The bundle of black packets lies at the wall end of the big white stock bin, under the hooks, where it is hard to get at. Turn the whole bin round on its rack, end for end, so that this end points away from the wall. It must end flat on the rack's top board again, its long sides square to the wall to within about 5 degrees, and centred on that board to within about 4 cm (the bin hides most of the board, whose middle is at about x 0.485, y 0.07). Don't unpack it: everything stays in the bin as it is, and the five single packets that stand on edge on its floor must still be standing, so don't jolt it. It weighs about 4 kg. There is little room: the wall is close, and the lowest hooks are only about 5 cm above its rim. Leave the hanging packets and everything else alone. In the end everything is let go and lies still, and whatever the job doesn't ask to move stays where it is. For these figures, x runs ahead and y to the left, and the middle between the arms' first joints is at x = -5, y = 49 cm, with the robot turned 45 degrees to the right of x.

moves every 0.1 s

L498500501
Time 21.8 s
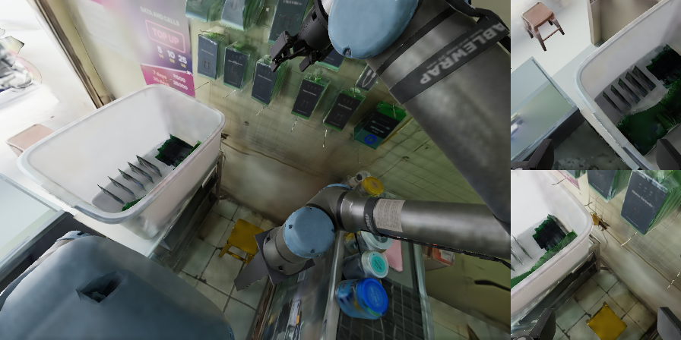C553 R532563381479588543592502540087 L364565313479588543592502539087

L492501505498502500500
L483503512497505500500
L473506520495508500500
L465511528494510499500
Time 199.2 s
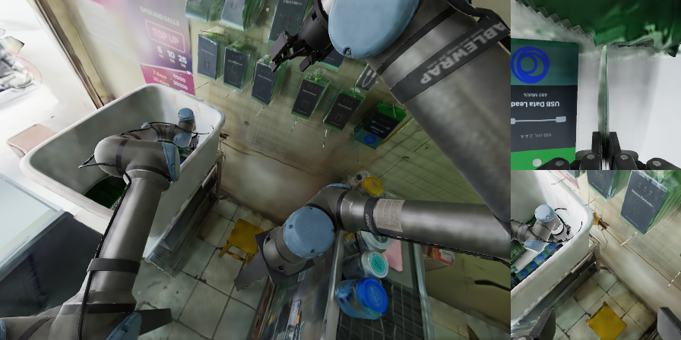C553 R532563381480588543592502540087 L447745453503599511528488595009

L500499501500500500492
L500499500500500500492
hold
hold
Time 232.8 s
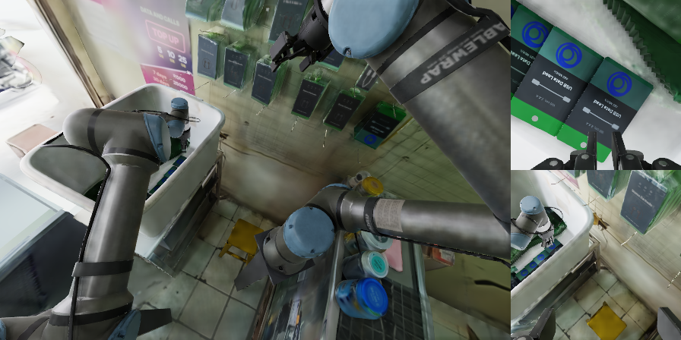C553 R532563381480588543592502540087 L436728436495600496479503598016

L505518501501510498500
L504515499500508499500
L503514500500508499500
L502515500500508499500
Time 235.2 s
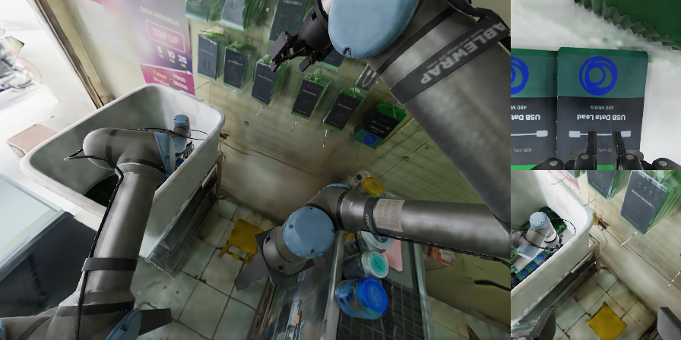C553 R532563381480588543592502540087 L439751437499600500528500596016

L500506498
L500506499500502499500
L499505499
L499504500500502500500
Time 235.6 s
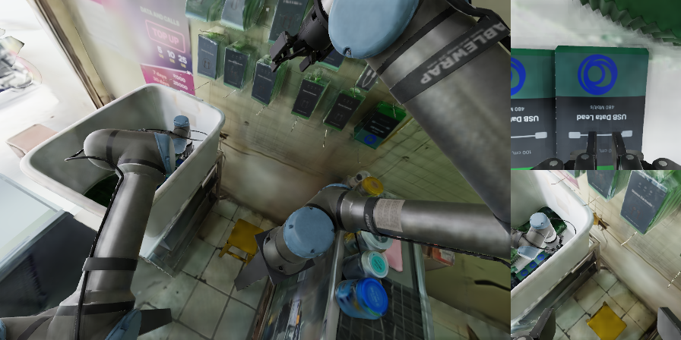C553 R532563381480588543592502540087 L439752437500600500530500595016

L499505499
L499505499500502500500
L499505499
L499505499500502500500
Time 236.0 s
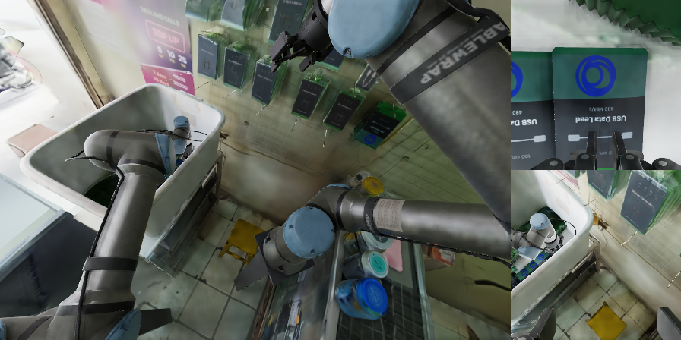C553 R532563381480588543592502540087 L439753437500600500532500595016

L499506498
L499505499500502500500
L499505499
L500504500500502499500
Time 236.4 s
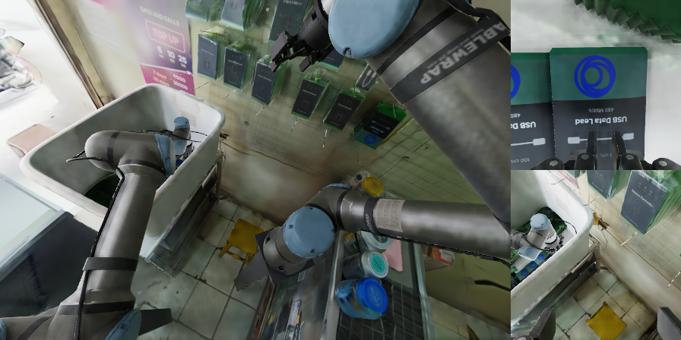C553 R532563381480588543592502540087 L439754437500600500534500594016

L500504499
L499502499
L498502499
L499502499
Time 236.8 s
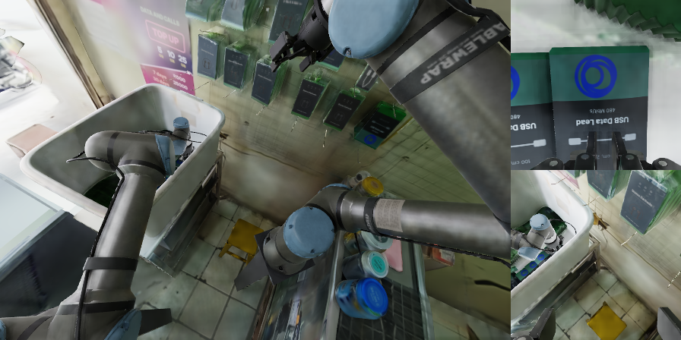C553 R532563381480588543592502540087 L439755437500600500535500594016

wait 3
L500501500
L500502500
L500503500
L500503500
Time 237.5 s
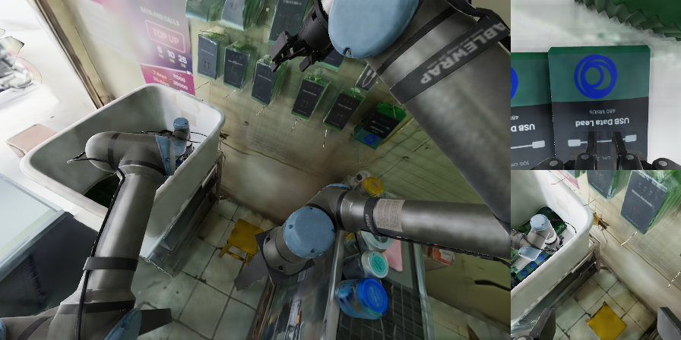C553 R532563381480588543592502540087 L439756437501600500535500594016

L500502500
L500502500
L500503500
L500503500
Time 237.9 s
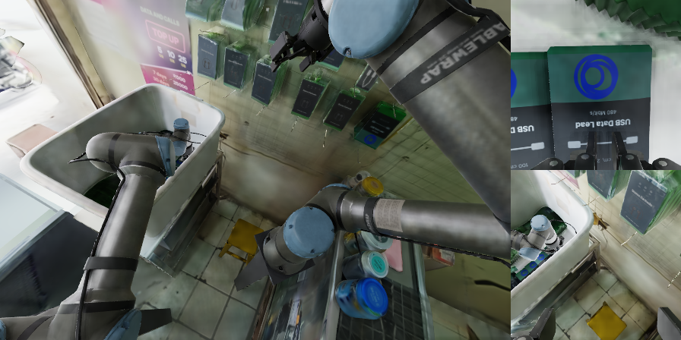C553 R532563381480588543592502540087 L439757437501600500535500594016

L500503501
hold
hold
hold
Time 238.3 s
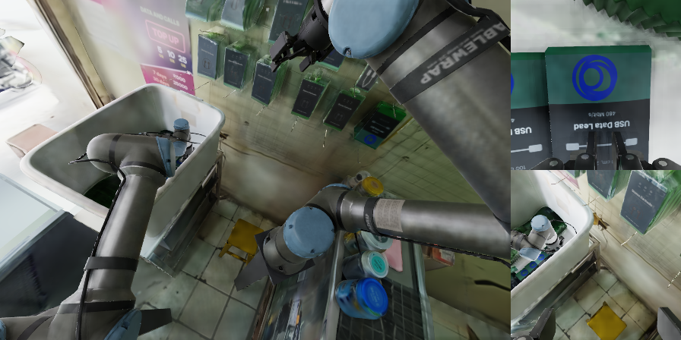C553 R532563381480588543592502540087 L439757437501600500535500594016

hold
hold
L500501499
L500501499
L500501500
L500501500
hold
hold
L500501500
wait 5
L500501500
L500502500
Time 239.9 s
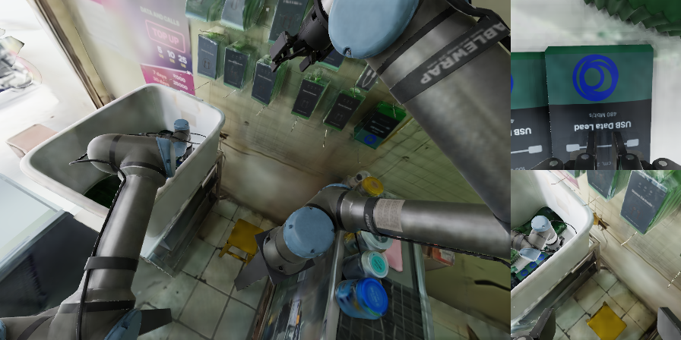C553 R532563381480588543592502540087 L439758437501600500535500594016

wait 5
L500501500
hold
hold
hold
hold
L500501500
L500502500
hold
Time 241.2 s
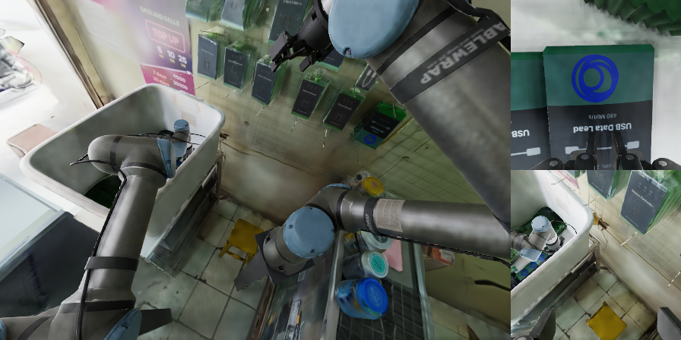C553 R532563381480588543592502540087 L439759437501600500535500594016

hold
hold
hold
hold
L500501500
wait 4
L500501500
L500502500
L500501500
L500501499
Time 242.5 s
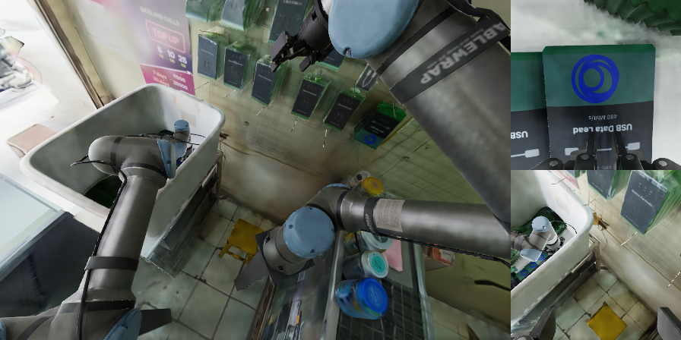C553 R532563381480588543592502540087 L439759437501600500535500594016

hold
hold
hold
L500501500
hold
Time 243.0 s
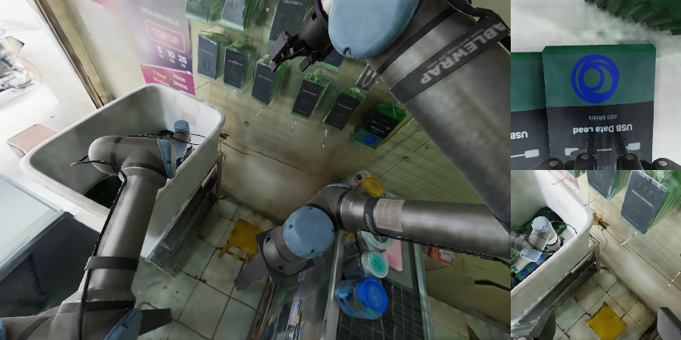C553 R532563381480588543592502540087 L439760437501600500535500594016

hold
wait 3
L501501500
L502501501
L503501502
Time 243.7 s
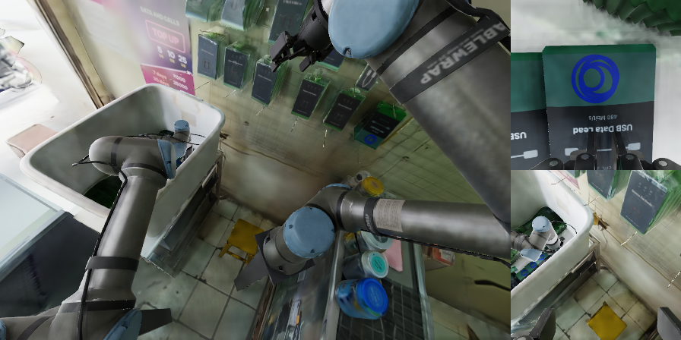C553 R532563381480588543592502540087 L439760437501600500535500594016

L503500501
L504500501
L503499502
L502499502
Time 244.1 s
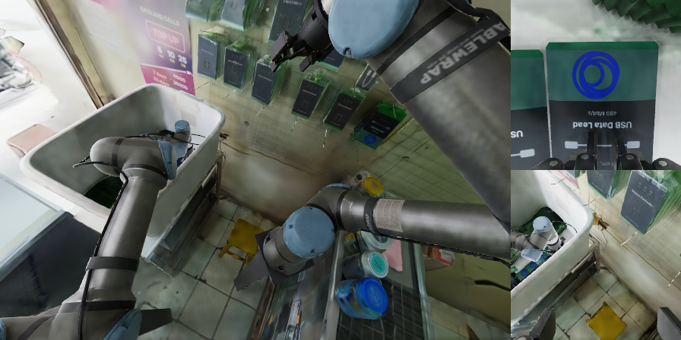C553 R532563381480588543592502540087 L440760437501600500535500594016

L501499501
hold
hold
L501499501
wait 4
L500500501
L500501500
L500502500
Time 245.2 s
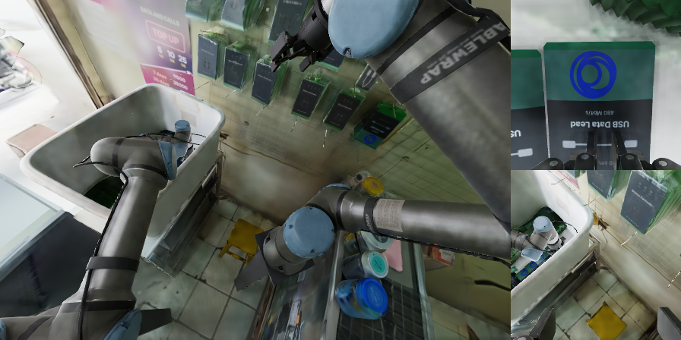C553 R532563381480588543592502540087 L440760438501600500535500594016

L500503499
L500504499
L500503498
L500503498
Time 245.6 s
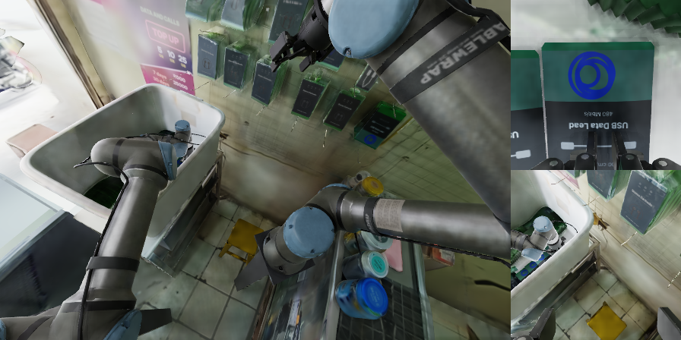C553 R532563381480588543592502540087 L440760438501600500535500594016

L500502498
L501501500
L502502501
L503502501
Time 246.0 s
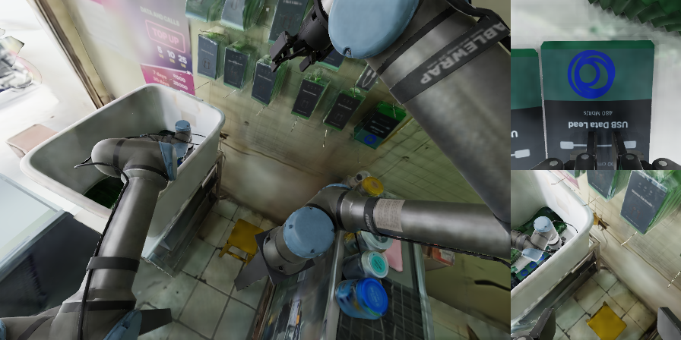C553 R532563381480588543592502540087 L440761438501600500535500594016

L503502501
L502501500
L502501500500501500500
L502501500
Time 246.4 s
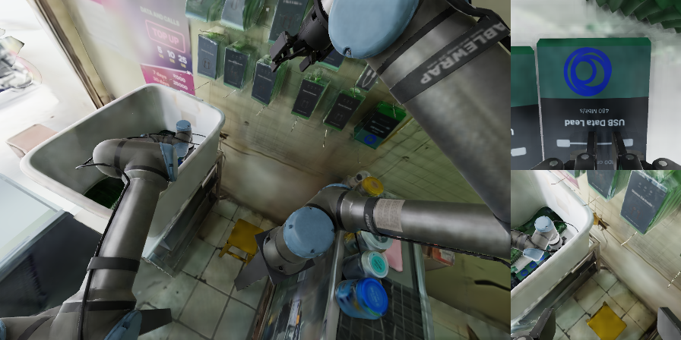C553 R532563381480588543592502540087 L441761439501600500535500594016

L502501501
L502501501
L502501501
L502501501
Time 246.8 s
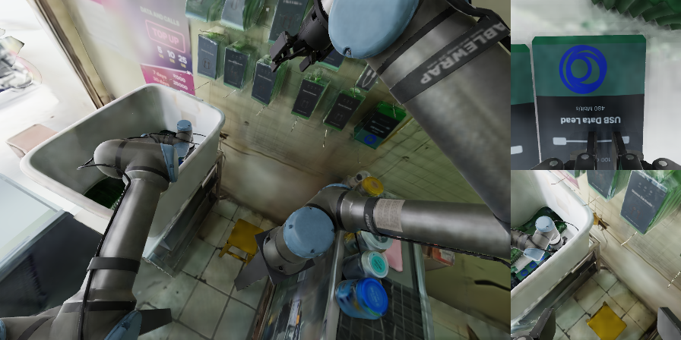C553 R532563381480588543592502540087 L442760440501600500536499593016

L502501501499501500500
L502502500
L502502500
hold
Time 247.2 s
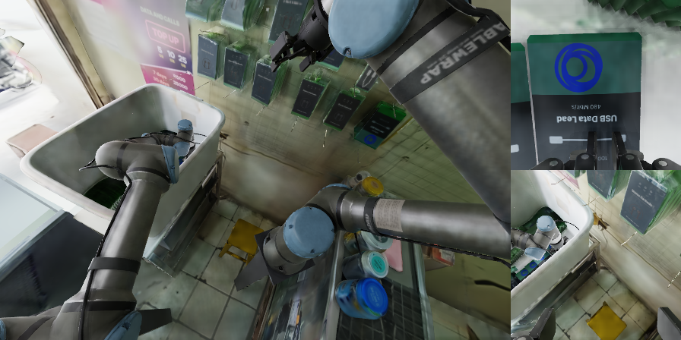C553 R532563381480588543592502540087 L443761440501600500537500593016

hold
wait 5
L500501500
L500502500
L500502500
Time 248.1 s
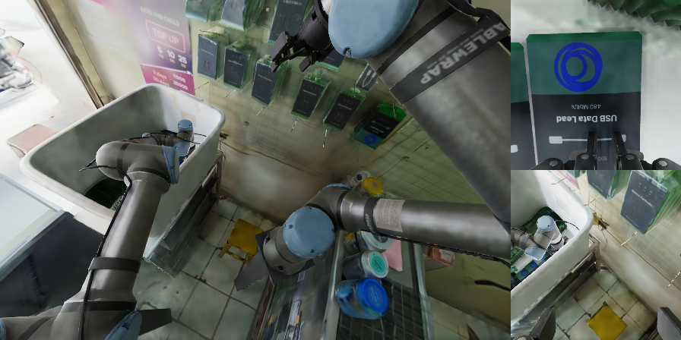C553 R532563381480588543592502540087 L443761440501600500537500593016

L500502499
L500502499
L500502499
L500502499
L500502499
L500502499
L500502499
L500502499
L500502499
L500502499
L500502498
L500502498
L500502498
L500501498
L500501498
L500501499
L501501500
hold
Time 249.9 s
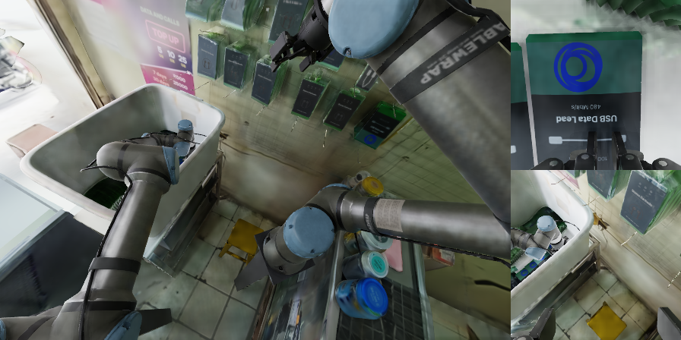C553 R532563381480588543592502540087 L443761440501600500537500593016

L502502500500501500500
L502502500
L503502500
L503502500
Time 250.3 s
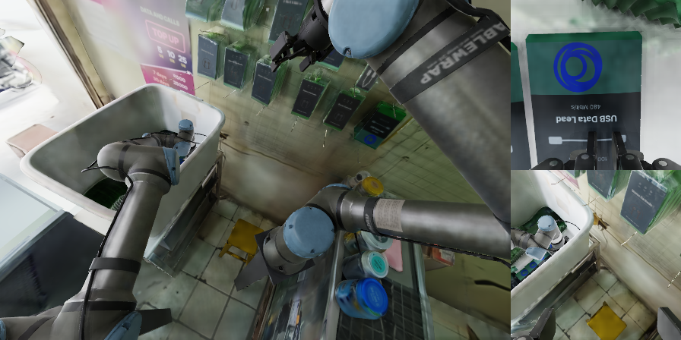C553 R532563381480588543592502540087 L443761441501600500537500593016

L503502500
L502502500
L501502499
L500501498
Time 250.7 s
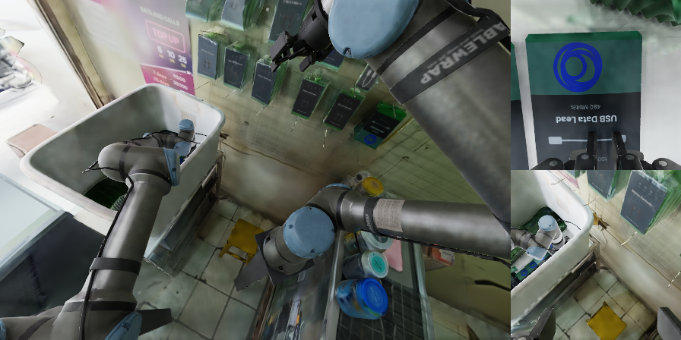C553 R532563381480588543592502540087 L444761441501600500537500593016

L500501498
L500501498
L500501498
L500501498
L500501498
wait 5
L501501499
L502501499500501500500
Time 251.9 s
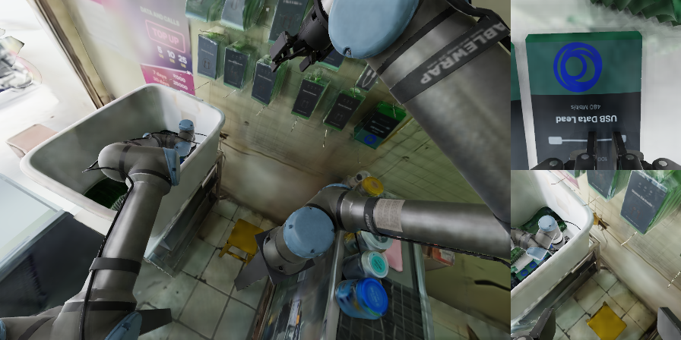C553 R532563381480588543592502540087 L444761441500600500537500593016

L504501501
L507501503501502500500
L508501504
L507502504501502499500
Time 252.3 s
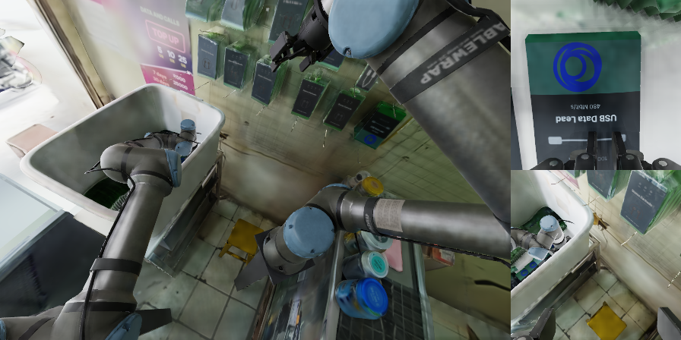C553 R532563381480588543592502540087 L446761443500600501539499592016

L505502504
L505502504
L504502504501501500500
L504502504
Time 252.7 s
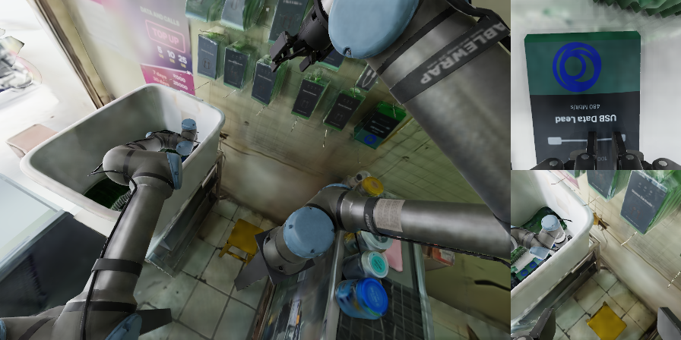C553 R532563381480588543592502540087 L447761445501600503540497591016

L503501503
L503502502
L503502502500501499500
L503502502
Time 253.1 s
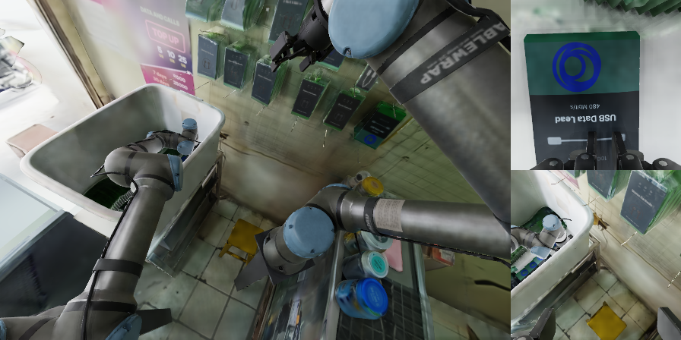C553 R532563381480588543592502540087 L448761446501600503541497591016

L502502502
L501502501
L501501502
L502501501
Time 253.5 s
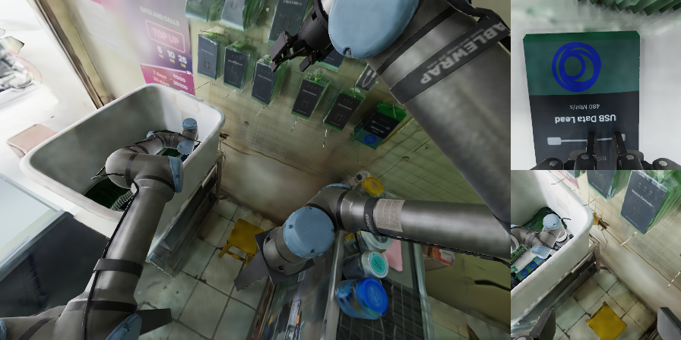C553 R532563381480588543592502540087 L449761447502600503541496591016

L502501501501501500500
L502501501
L501501501
L502501502
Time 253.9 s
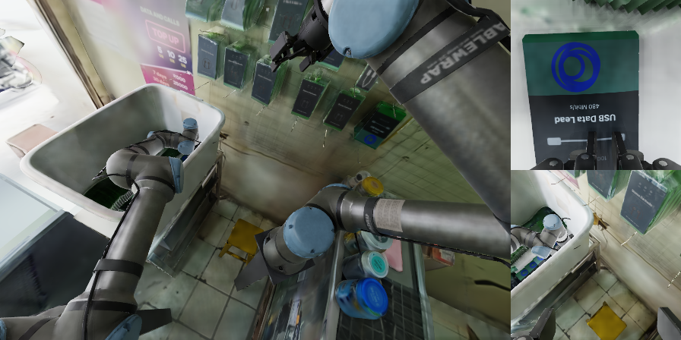C553 R532563381480588543592502540087 L449761448502600504542495591016

L501501502
L502501502
L501502501
L501502501500501499500
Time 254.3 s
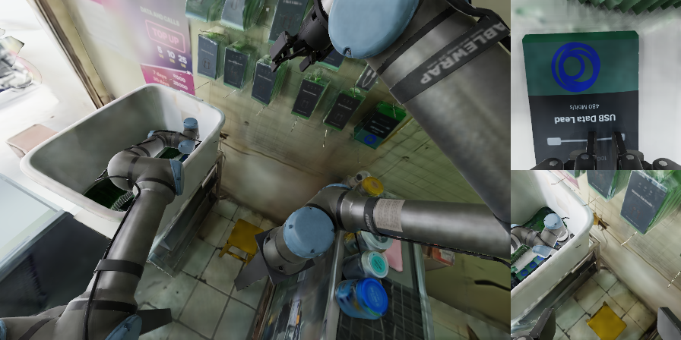C553 R532563381480588543592502540087 L450761449502600504542495591016

L501502500
hold
hold
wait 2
L497498497
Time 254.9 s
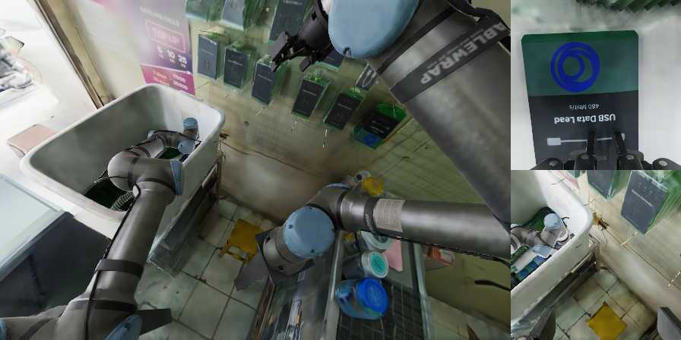C553 R532563381480588543592502540087 L450761449503600504543495590016

L496495494
L492494490499499500500
L490493490
L488493490
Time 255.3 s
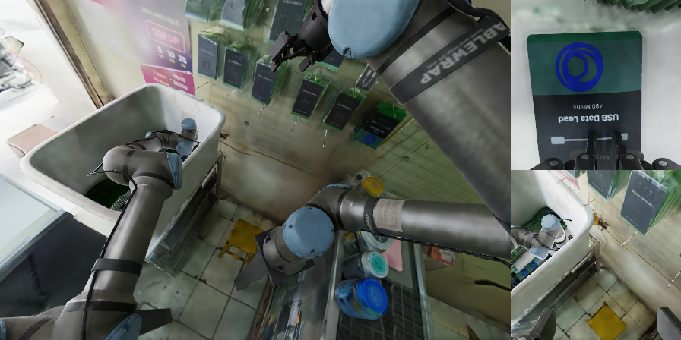C553 R532563381480588543592502540087 L448760445503600503542496590016

L491493494
L491494494500499501500
L491495493
L489495490
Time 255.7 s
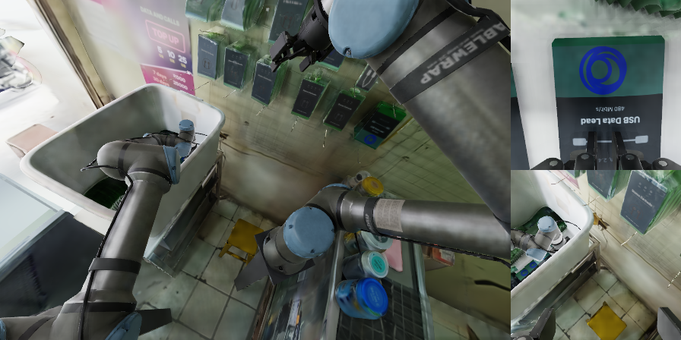C553 R532563381480588543592502540087 L445760441502600502542497591016

L491495494
L492495494
L492496494
L492496492500499500500
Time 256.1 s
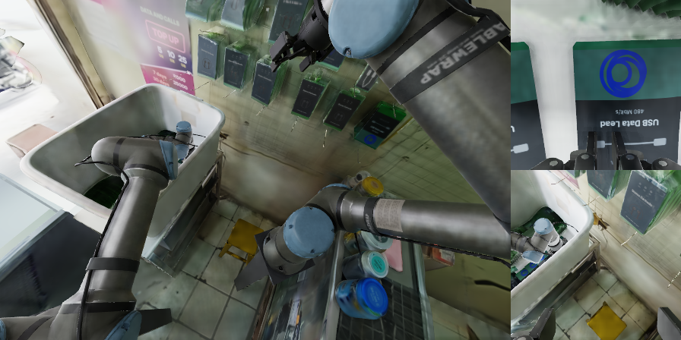C553 R532563381480588543592502540087 L443760437502600502542497591016

L492496494
L494496495
L494496496
L495496496
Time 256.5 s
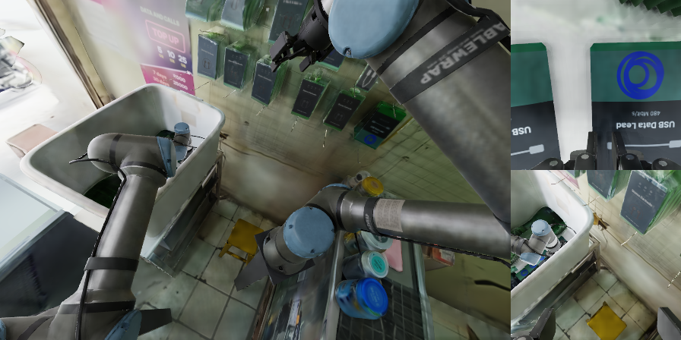C553 R532563381480588543592502540087 L441760434502600502541498591016

L495496497
L495496497500499501500
L495496498
L495496498
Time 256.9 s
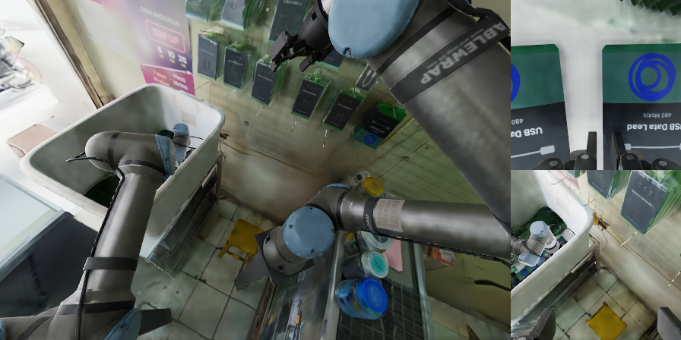C553 R532563381480588543592502540087 L440760432501600501540499591016

L496497498
L496496499
L496496500
L497496501
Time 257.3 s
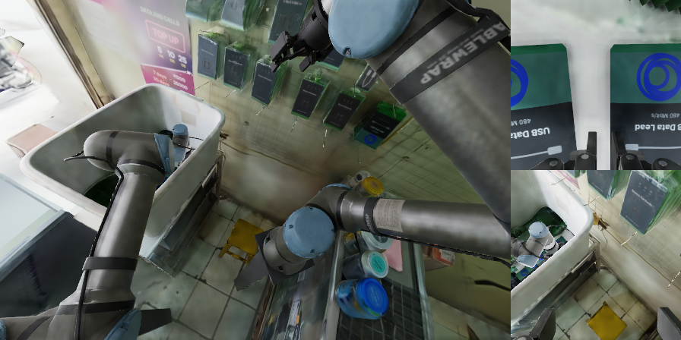C553 R532563381480588543592502540087 L439760431501600501540499591016

L497497501
L498498502
L498499503
L498499503
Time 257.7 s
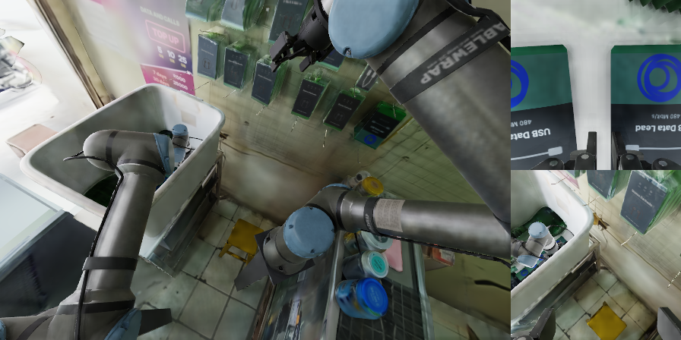C553 R532563381480588543592502540087 L439760431501600501540498591016

L498501502
L498501501
L498502501
L498502501
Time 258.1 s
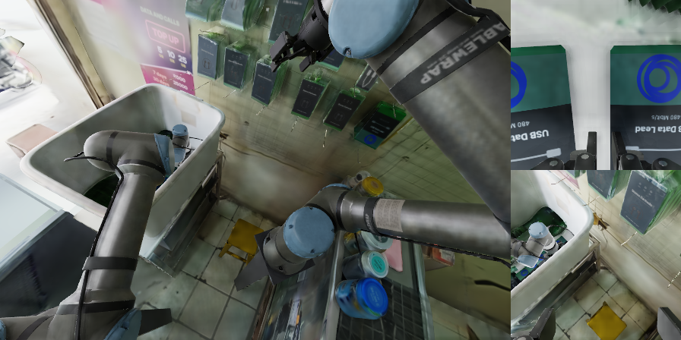C553 R532563381480588543592502540087 L439761431501600501540498591016

L498503501
L498503500
L499503500
L499503500
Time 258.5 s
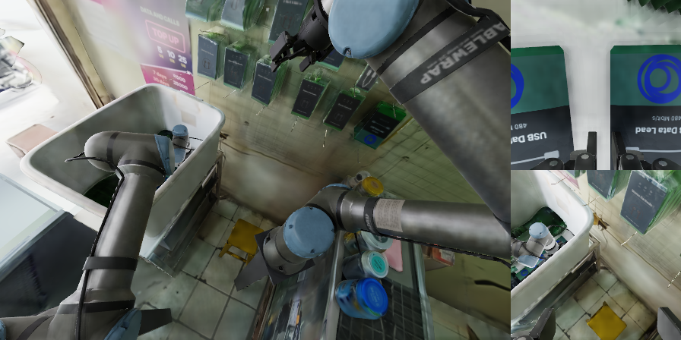C553 R532563381480588543592502540087 L439762431501600502540498591016

L499503499
L499502498
L499502498
L499502498
L499502498
L499502498
L499502498
L499502498
L499502498
L499502498
L499502498
L499502498
L499502498
L499500498
L499497498
L499495498
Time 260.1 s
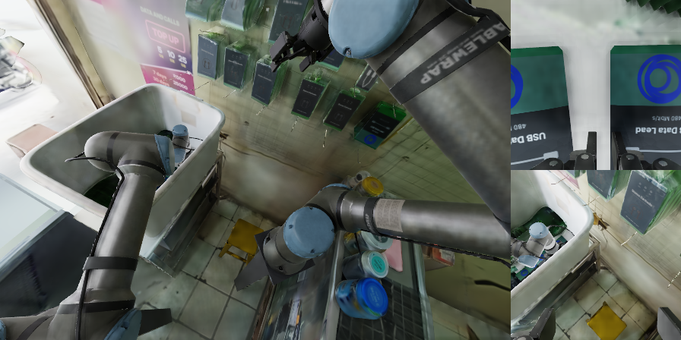C553 R532563381480588543592502540087 L439761431501600502540498591016

L499493499
L498493500500500500488
L498493500500500500488
L498494500500500500489
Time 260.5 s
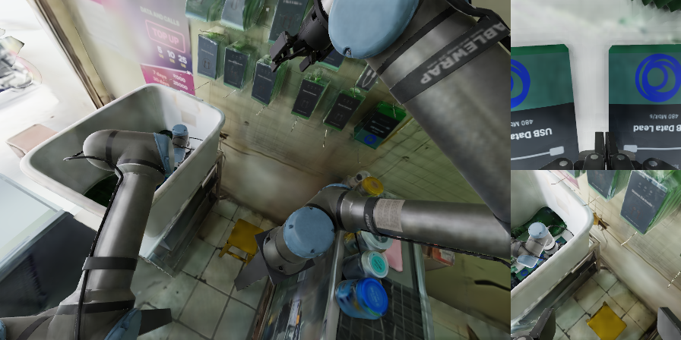C553 R532563381480588543592502540087 L439760430501600501541499591004

L497495500
L497496500
L497497500
L497496501
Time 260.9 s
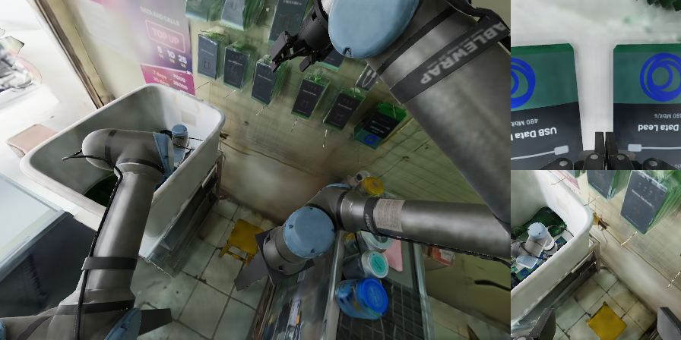C553 R532563381480588543592502540087 L439761429501600501541499591004

L497496501
L497496501
L498496501
L498497501
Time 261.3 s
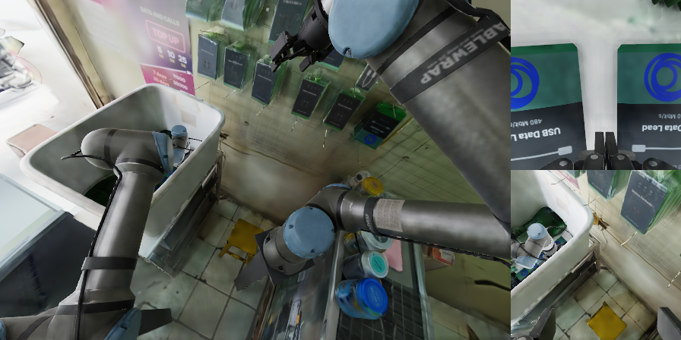C553 R532563381480588543592502540087 L438761428501600501541499591004

L498497502
L498497503
L498497502
L498497502
L498497502
